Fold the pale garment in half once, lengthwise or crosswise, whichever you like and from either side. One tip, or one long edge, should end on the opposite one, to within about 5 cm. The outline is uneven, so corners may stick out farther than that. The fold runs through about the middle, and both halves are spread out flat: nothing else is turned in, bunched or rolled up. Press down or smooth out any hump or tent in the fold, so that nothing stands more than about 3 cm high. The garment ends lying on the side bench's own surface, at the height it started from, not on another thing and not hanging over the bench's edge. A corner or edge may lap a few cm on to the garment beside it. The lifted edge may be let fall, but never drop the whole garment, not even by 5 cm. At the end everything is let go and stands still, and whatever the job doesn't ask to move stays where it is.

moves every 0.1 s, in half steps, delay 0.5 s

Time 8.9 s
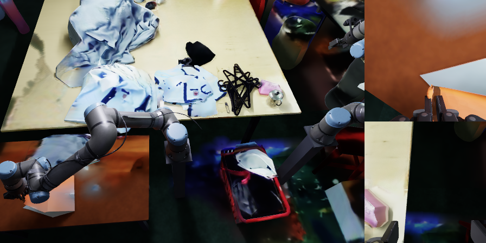C556 R735729541496589546599498512087 L277826343472595487581530550009

L501504503
L501504503
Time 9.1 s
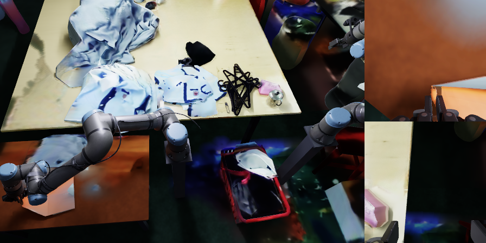C556 R735729541496589546599498512087 L269837343471594484578534552009

hold
hold
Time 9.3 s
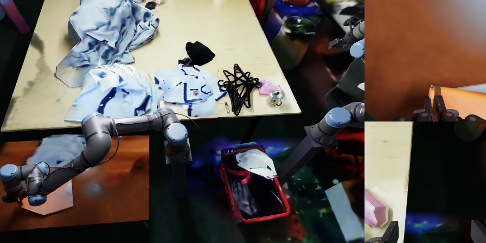C556 R735729541496589546599498512087 L268839343470594483578534552009

L500504500500500500519
L500506500500500500519
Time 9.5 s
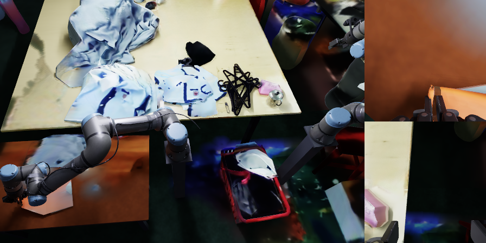C556 R735729541496589546599498512087 L268839343470594483578534552009

L500508500500500500519
L500508500500500500508
L500506500
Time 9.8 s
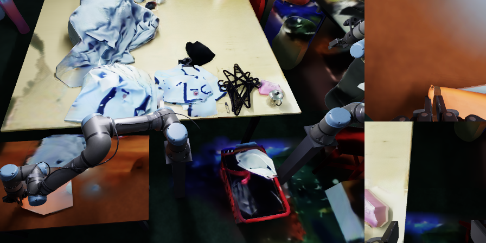C556 R735729541496589546599498512087 L268839344470594483578534552009

L502504501
L502504501
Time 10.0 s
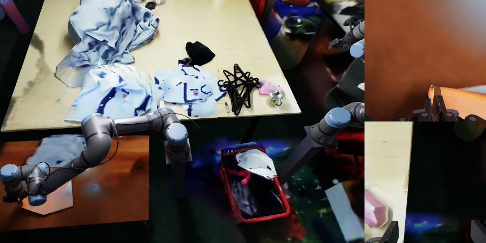C556 R735729541496589546599498512087 L268839344470594483578534552020

L502504501
hold
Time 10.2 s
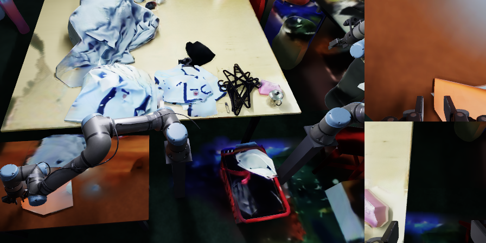C556 R735729541496589546599498512087 L267840343470594483578534552028

L506486501501500498500
L524452506503500493500
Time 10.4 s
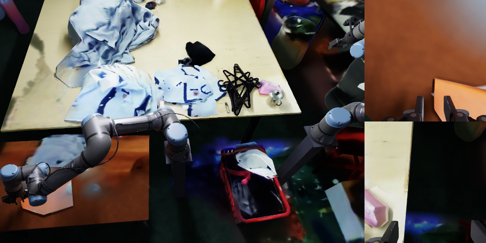C556 R735729541496589546599498512087 L268840344470594483578534552028

L555402515509500484500
L586354523511500479500
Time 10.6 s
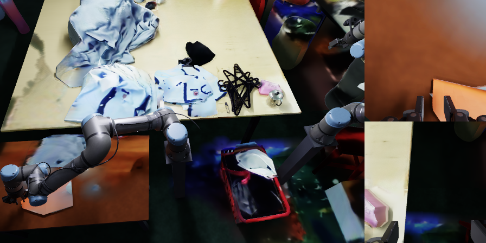C556 R735729541496589546599498512087 L268840344470594483578534552028

L614326533515500476500
L634316544515500474500
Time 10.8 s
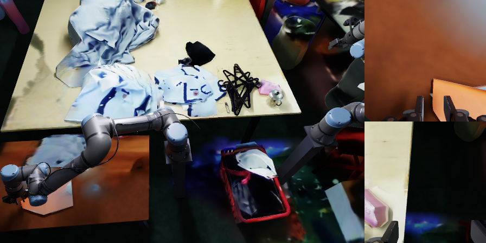C556 R735729541496589546599498512087 L268839344471594483578533553028

L646322551516500472500
L642342554515500476500
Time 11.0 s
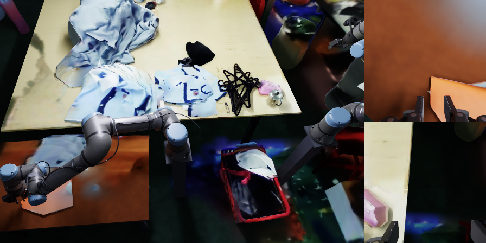C556 R735729541496589546599498512087 L272833345475596485579530553028

L621374547512500481500
L583418531507500488500
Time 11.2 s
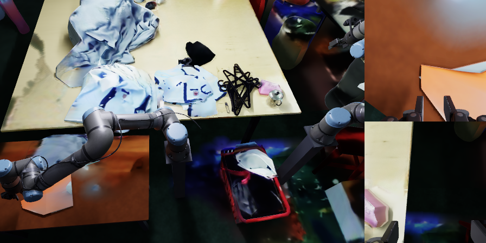C556 R735729541496589546599498512087 L284814349484598490582518555028

L538462514504500495500
L512490503
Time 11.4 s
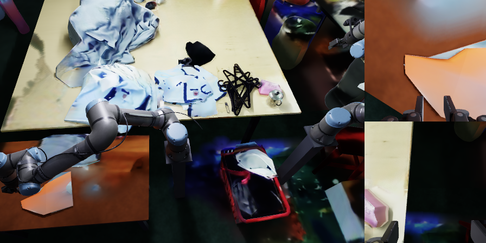C556 R735729541496589546599498512087 L298798354493600495583508555028

hold
hold
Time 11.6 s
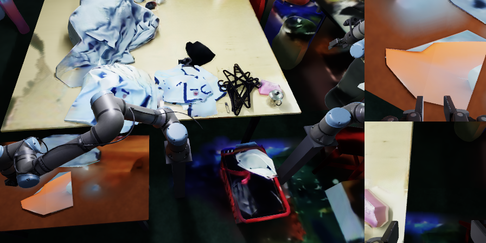C556 R735729541496589546599498512087 L306789357498600498583503555028

hold
hold
